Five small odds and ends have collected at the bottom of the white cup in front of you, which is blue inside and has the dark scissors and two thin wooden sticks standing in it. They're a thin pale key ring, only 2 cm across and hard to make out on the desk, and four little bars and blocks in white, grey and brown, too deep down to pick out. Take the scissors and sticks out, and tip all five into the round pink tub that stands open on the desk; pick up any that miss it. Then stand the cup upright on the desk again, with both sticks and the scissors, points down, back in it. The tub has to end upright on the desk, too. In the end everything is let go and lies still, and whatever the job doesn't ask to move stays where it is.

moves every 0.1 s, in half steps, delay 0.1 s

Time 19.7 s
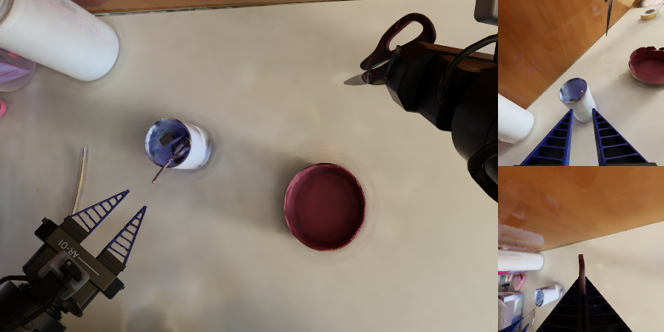C575 R499663290458569559583556494006e547641196 L419687254556537574565534433027e339634158

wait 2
L509506512502502502500
L519510523
L528514535502502504500
L536520544504502506500
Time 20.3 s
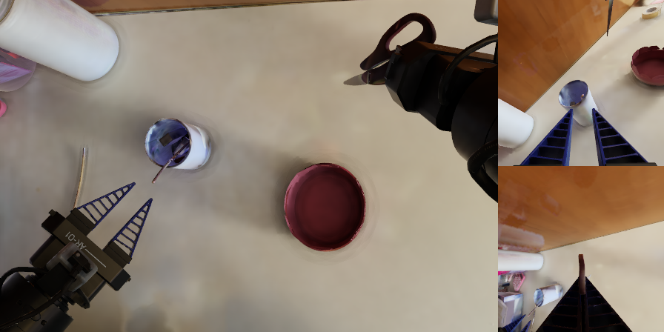C575 R499663290458569559583556494006e547641196 L422689258556538573564536432027e340637162

L532516539504502504500
L527514529502502504500
L513508515502502502472
L506502504500500500472
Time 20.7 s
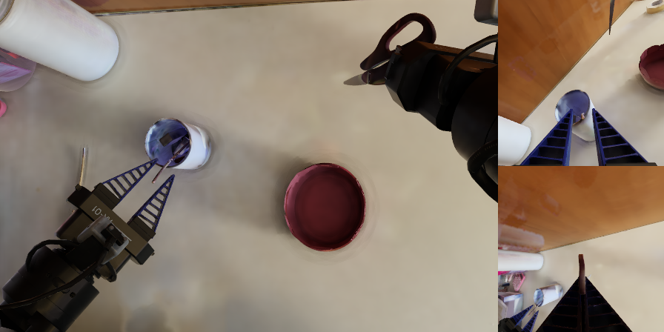C575 R499663290458569559583556494006e547641196 L427691265557537573562540432015e343642169

L500502500500500500485
hold
hold
hold
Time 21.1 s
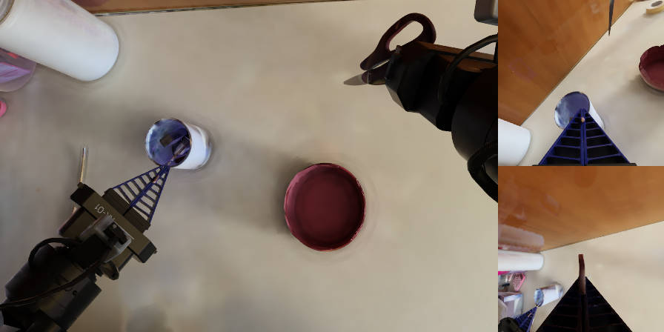C575 R499663290458569559583556494006e547641196 L427691265557537573562540432002e343642169

L498490498
L498480496
L500450500488502501498
L500426504478504501498
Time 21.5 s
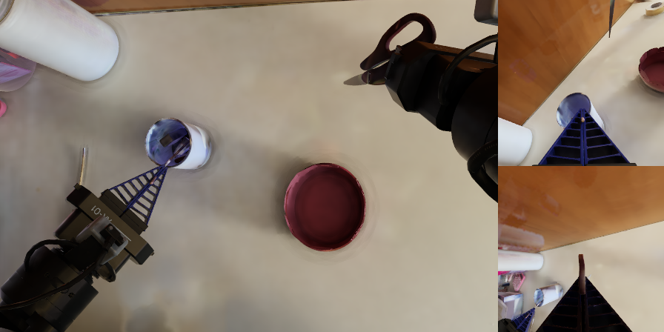C575 R499663290458569559583556494006e547641196 L426688264556542572563536431002e339636175

L505400514478508503498
L505398516472508503498
L505396520472510503498
L505400522472508505498e490378584
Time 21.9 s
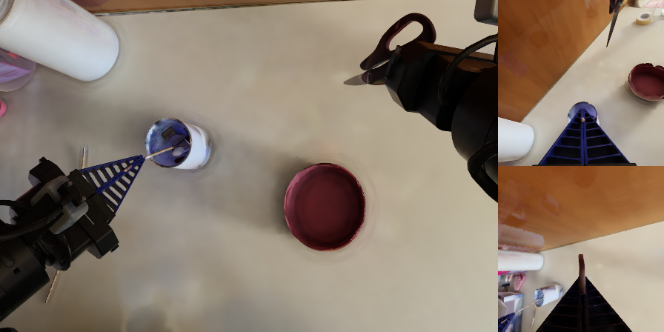C575 R499663290458569559583556494006e547641196 L427669266559557557559519421002e330616194

L501422520480506505498e502416552
L501438520488504501498
L497468514
L498488508
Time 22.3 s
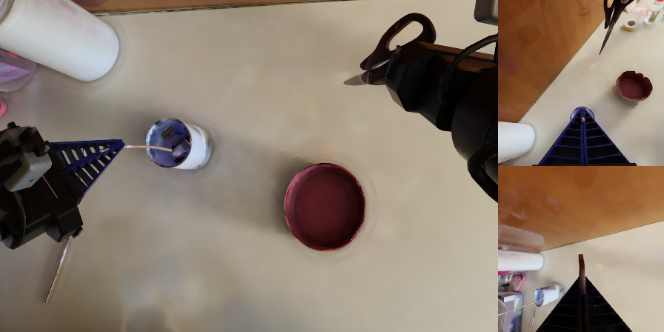C575 R499663290458569559583556494006e547641196 L427658269559564548556510418002e330601203

hold
hold
L484498505496500504498
L469496511492498508498
L447500518487494513498
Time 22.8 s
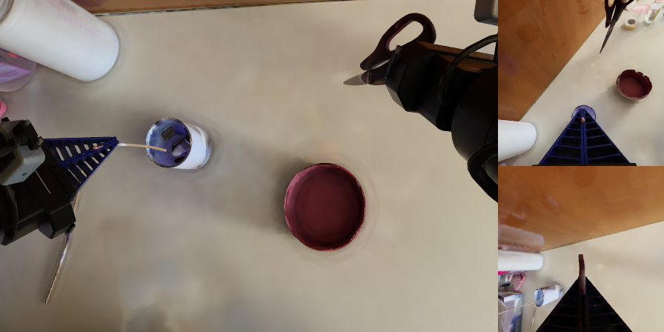C575 R499663290458569559583556494006e547641196 L424657270557567546556509418002e330598204

L433510515481490517498
L455506514489492512498
L466522502487488511498
L458544490479482517498
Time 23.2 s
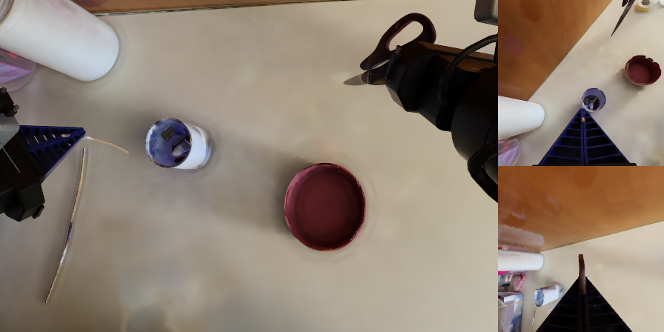C575 R499663290458569559583556494006e547641196 L414660271547578542561506421002e330594205

L474530493487490511498
L478530493487490511498
L467548486481482515498
L478536491488486509498
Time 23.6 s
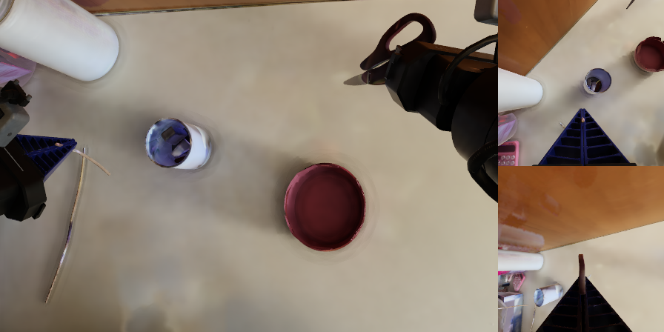C575 R499663290458569559583556494006e547641196 L407669269534587536569503428002e332597208

L479534487488486509498
L471544481481478513498
L475548473477474513498
L481542471479472511498
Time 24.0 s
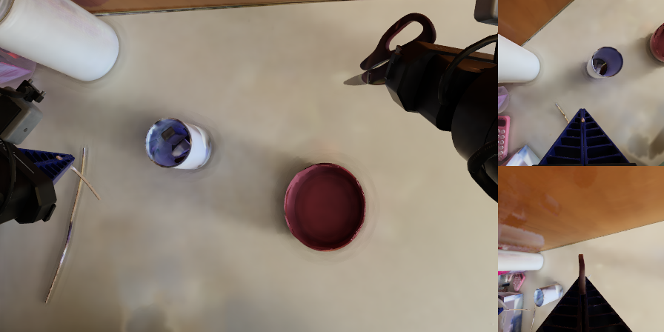C575 R499663290458569559583556494006e547641196 L402677264521594528579500439002e334601212

L483540469480472509498
L483540467480472509498
L483538467480470509498
L483538467480470509498
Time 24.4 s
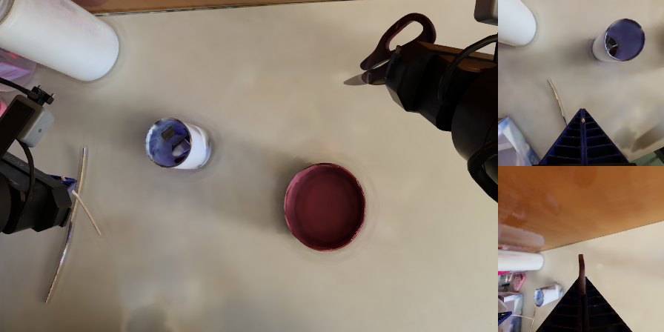C575 R499663290458569559583556494006e547641196 L398686258510598517591498458002e338607215

L485540471482472509498e518538511
L487544475482472509498e520540509
L494554500486478505498
L497562522488486503498
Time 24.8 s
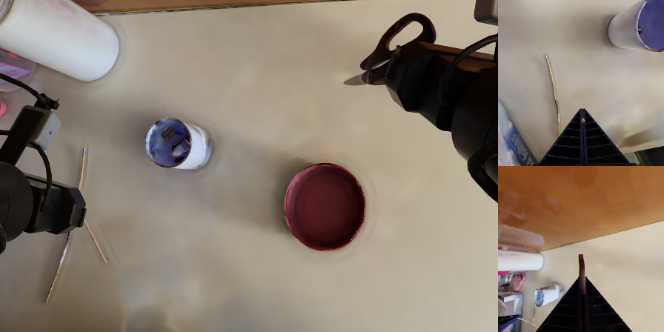C575 R499663290458569559583556494006e547641196 L395695254502600506597500476002e342613218

L499540518494492502498
L503536526
L506550536498500502498
L506554536
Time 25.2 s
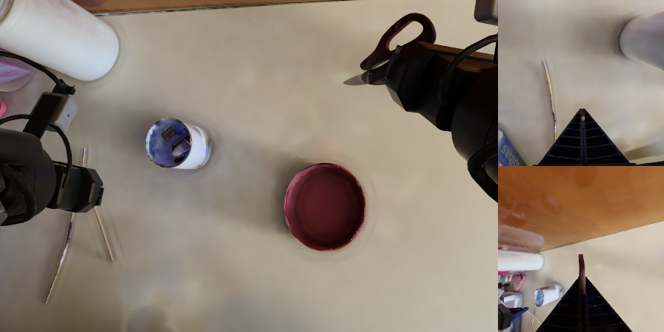C575 R499663290458569559583556494006e547641196 L396705259500600502598500479002e347619221

L503536524
L501530518
L503530516
L503530514498500500498
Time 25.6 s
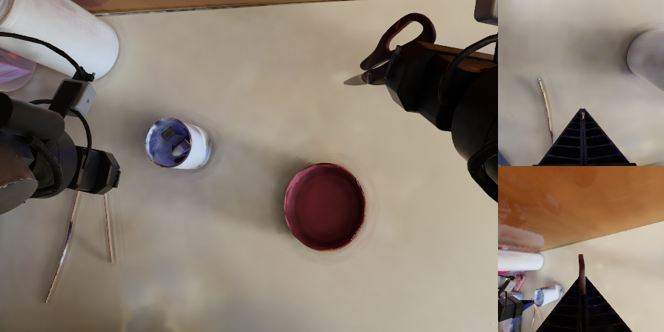C575 R499663290458569559583556494006e547641196 L397712264500600502598500480002e352623223

L501524512
L502518510
L502514508
L502510506
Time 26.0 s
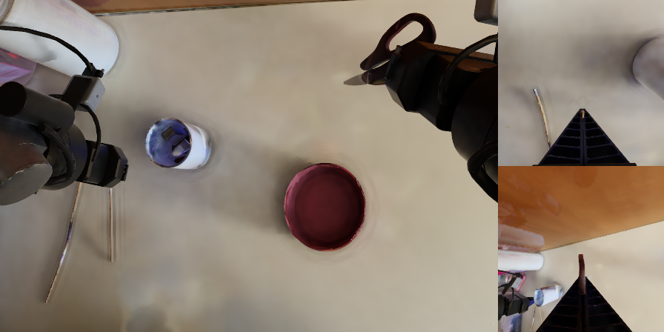C575 R499663290458569559583556494006e547641196 L397716265500600500598500480002e355625224

L502510504
L502510504
L502510504
L502510504
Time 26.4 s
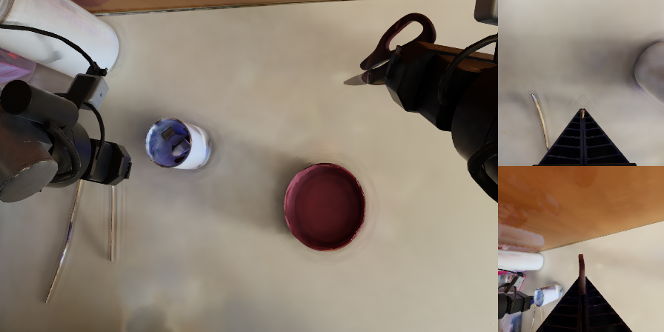C575 R499663290458569559583556494006e547641196 L397718266500600500598500480002e356626224

L502512504
L500508502
hold
hold
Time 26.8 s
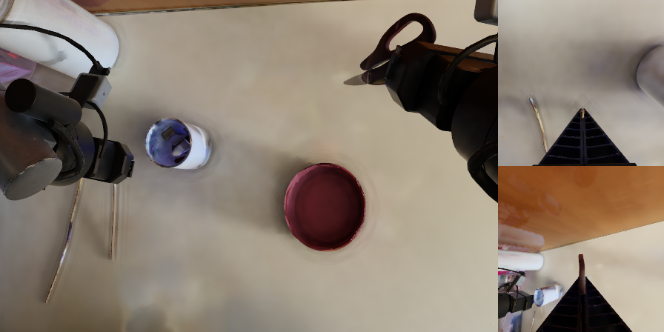C575 R499663290458569559583556494006e547641196 L398719266500600501598500480002e356627224

hold
hold
L500500500498500500527
L500500500498500500527
L502500500500500500518
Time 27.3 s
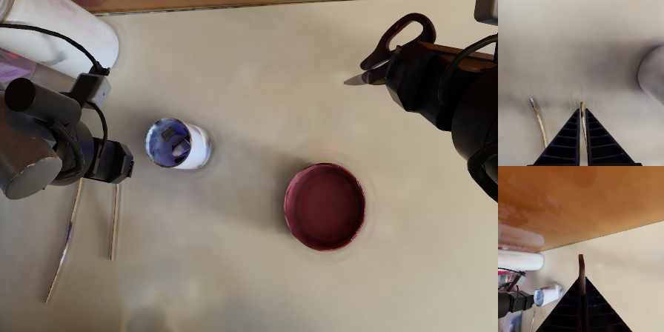C575 R499663290458569559583556494006e547641196 L397719266500600500598500480025e356627224

hold
hold
hold
hold
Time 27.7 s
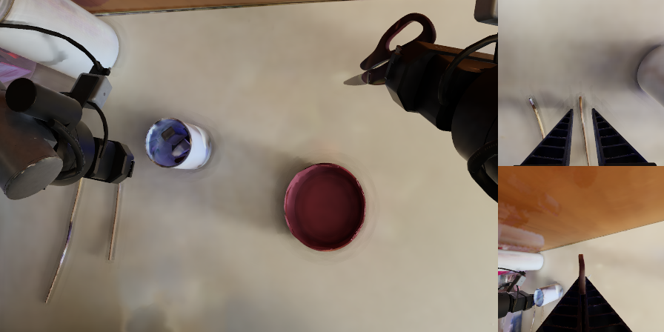C575 R499663290458569559583556494006e547641196 L397719266500600500598500479027e356627225

L500484500
L502470500
L504456504508502496505
L508452500514506493505
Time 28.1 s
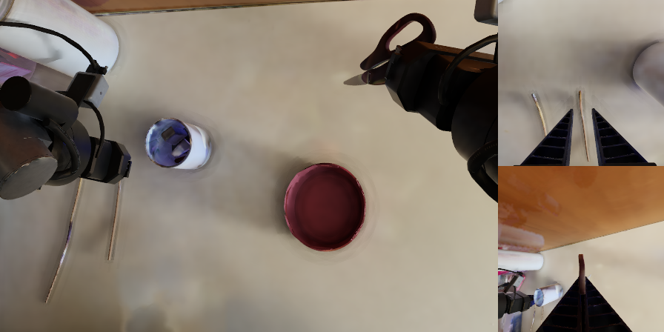C575 R499663290458569559583556494006e547641196 L398714266501600502598499479029e354625223

L514466497523512489512
L520482495529514485510
L522490491529516483514
L522490491531516483510
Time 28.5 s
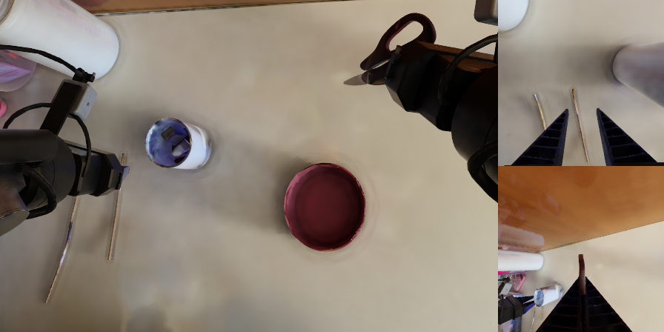C575 R499663290458569559583556494006e547641196 L401709267512597521595495469044e345622216

L522490491531514483514
L521492487529516483510
L521490489529516483514
L519492489529514483510
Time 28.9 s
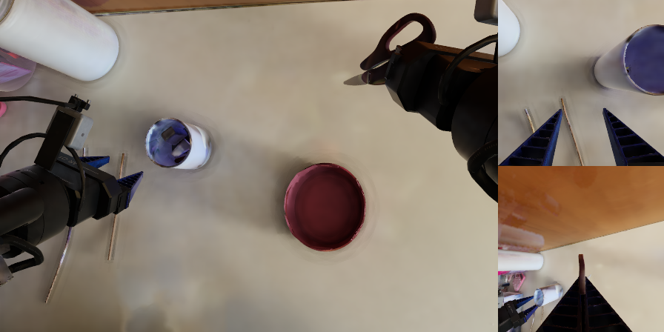C575 R499663290458569559583556494006e547641196 L406707266526588541590493457061e337622205

L521492489531514483514e477514435
L519492487529514485510e483518433
L519492487529514483514
L520492491531514483510
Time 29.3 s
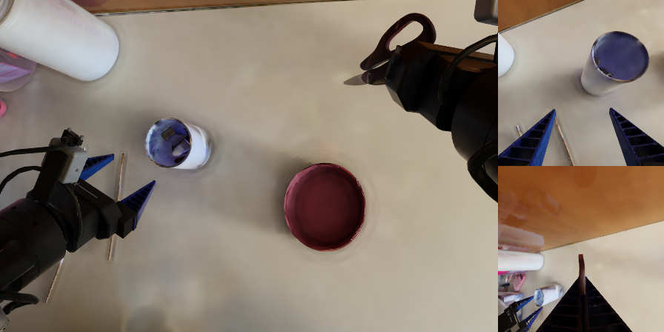C575 R499663290458569559583556494006e547641196 L411704265542572556584494445078e333625193

L517496489527512485514
L512496491523510487510
L506498494516508491506
L506500496514506493509
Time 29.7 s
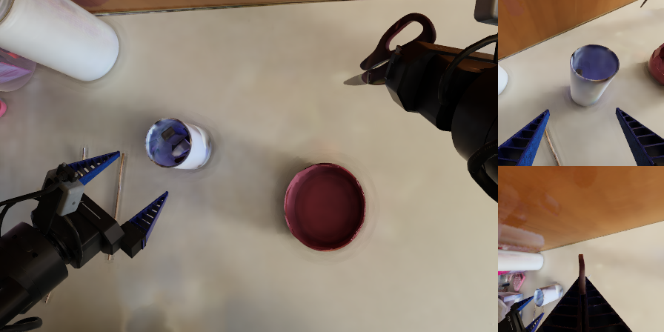C575 R499663290458569559583556494006e547641196 L414703263553557563578496438092e334629182

L506496498514506493508
L506498496512506493505
L504498498512504495500
L504498498512504495500
